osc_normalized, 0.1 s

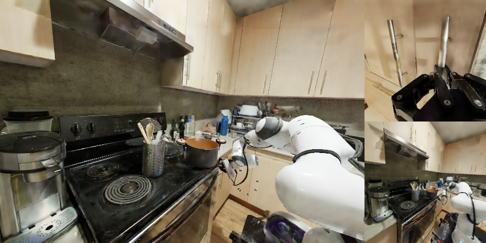R 653 495 424, 19 84 -51, 2 51 86, 13. Camera -376 149 967, 80 58 -17, 59 -80 6

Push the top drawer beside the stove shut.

[0.003, 0.015, 0.000, 0.000, 0.000, 0.000, 1.00]
